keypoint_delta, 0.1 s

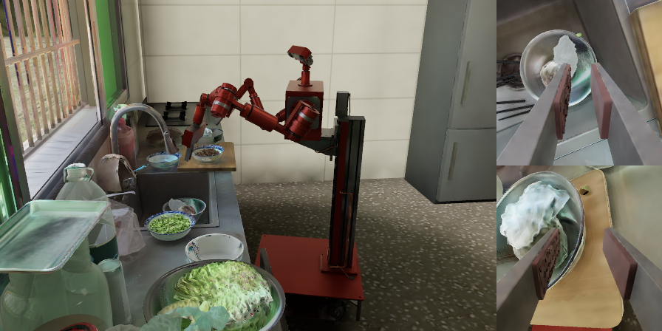R -185 641 2493, -62 73 -28, 4 39 92, 35. L -283 667 1937, -29 95 13, 27 -5 96, 15. Base. Head 31 46. Camera 784, 0 34 94, 100 0 0

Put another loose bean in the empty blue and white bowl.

R500500500500502504500498496 L519496455515507487524506494 B500500500 E500499
